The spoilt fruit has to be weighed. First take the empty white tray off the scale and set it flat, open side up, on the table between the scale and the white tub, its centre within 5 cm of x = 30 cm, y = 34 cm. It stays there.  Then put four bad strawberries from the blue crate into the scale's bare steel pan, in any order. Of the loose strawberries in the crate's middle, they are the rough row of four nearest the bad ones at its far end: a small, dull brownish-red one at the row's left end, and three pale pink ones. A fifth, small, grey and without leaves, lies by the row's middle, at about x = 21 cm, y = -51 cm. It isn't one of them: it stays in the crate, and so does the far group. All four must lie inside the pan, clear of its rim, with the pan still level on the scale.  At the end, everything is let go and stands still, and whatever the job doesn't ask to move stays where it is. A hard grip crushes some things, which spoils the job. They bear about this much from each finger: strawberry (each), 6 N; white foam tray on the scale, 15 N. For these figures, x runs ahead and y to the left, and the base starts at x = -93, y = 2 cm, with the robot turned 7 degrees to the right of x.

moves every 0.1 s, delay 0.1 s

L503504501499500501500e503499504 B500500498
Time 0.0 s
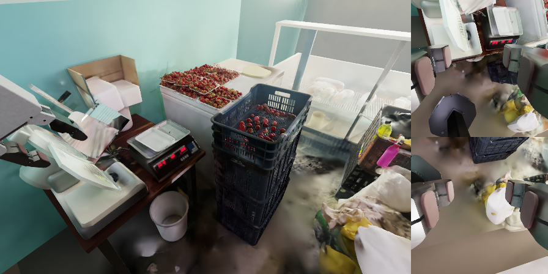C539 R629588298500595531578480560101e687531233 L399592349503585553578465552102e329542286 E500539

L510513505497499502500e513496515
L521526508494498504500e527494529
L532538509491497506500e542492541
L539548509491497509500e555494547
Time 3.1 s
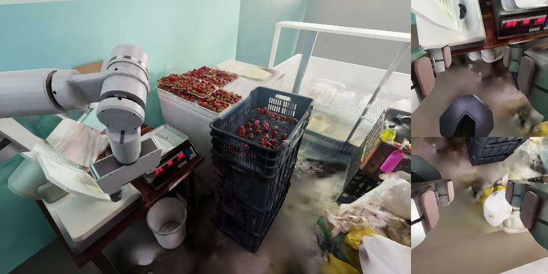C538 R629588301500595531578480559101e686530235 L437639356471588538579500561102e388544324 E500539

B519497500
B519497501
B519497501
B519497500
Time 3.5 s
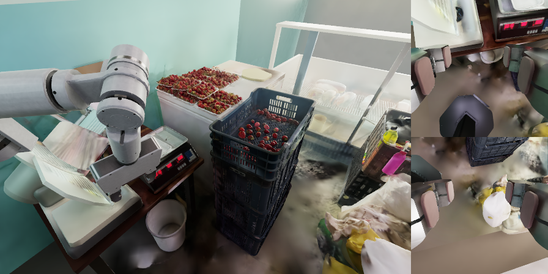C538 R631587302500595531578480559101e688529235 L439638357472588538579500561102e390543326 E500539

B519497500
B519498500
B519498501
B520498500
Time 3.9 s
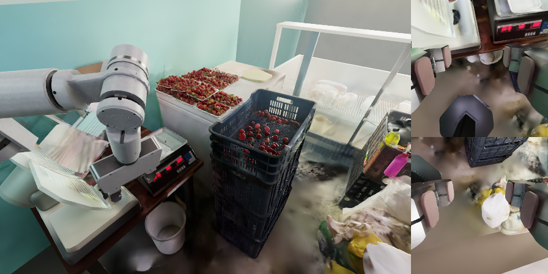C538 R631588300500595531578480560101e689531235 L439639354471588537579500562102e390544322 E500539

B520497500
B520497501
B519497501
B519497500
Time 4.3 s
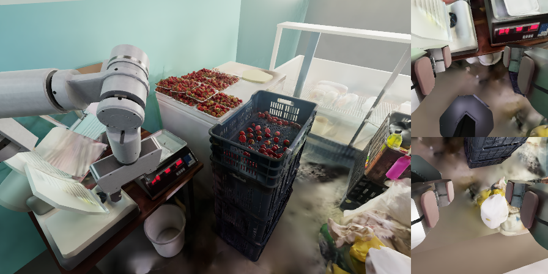C539 R630586301500595531578480559101e688528235 L439637355471588538579500561102e389542324 E500539

B519498500
B519498501
B519498501
B519497500
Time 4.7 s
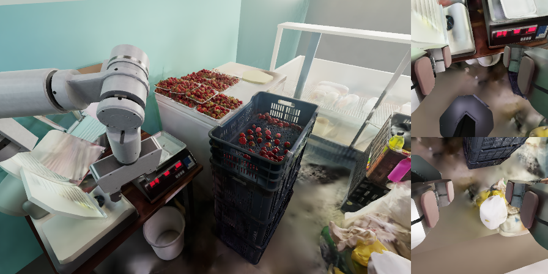C538 R627586302500595531578480559101e684529236 L436637357472588538579500561102e386542326 E500539

B519497500
B519497500
B520497500
B520498501
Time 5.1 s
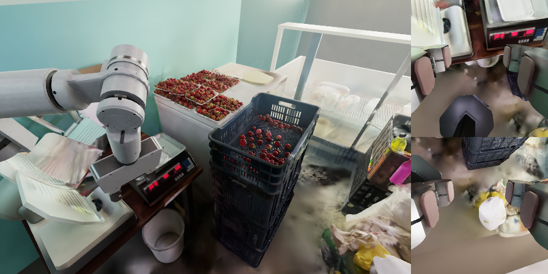C538 R630586302500595531578480559101e687529236 L438637357471588538579500561102e389542325 E500539

B520498501
B520498501
B519497500
B519497500
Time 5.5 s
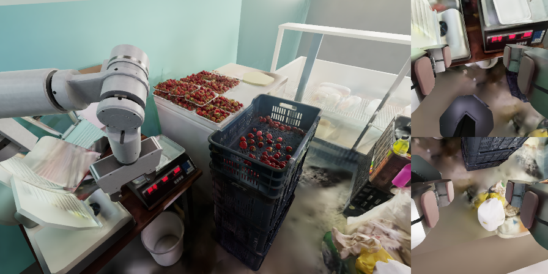C538 R628585301500595531578480559101e685527235 L436636357471588538579500561102e387541325 E500539

B519497500
B519497500
B519498500
B519498501
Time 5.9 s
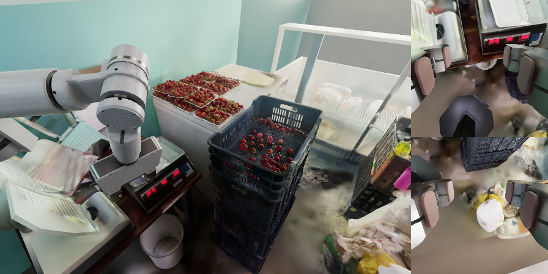C539 R631588299500595531578480559101e688530233 L440639355472588538579500561102e390544323 E500539

B519498501
B519497501
B519497500
B519497500
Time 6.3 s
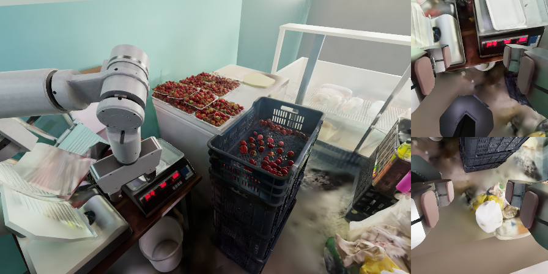C538 R632583301500595531578480559101e689525235 L440634356471588538579500561102e391539325 E500539

B520497500
B520498500
B520498501
B519498501
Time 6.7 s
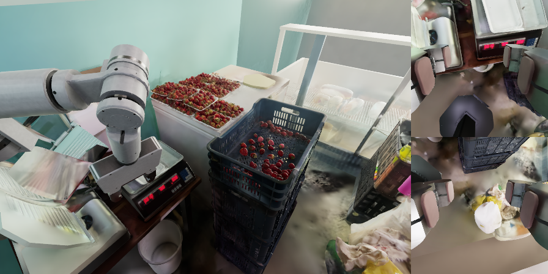C538 R633586306500595531578480559101e690529240 L441637361471588538579500561102e392542329 E500539

B519497500
B519497500
B519497501
B519497501
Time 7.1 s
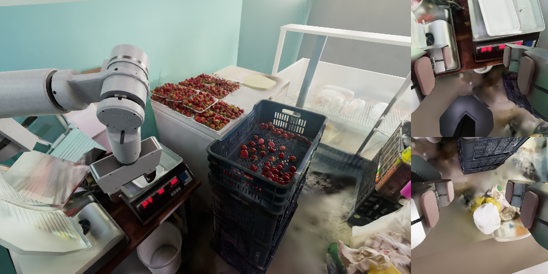C539 R632586296500595531578480559101e689529230 L441638352472588538579500561102e391543320 E500539

B519497500
B519498500
B519498501
B520498501
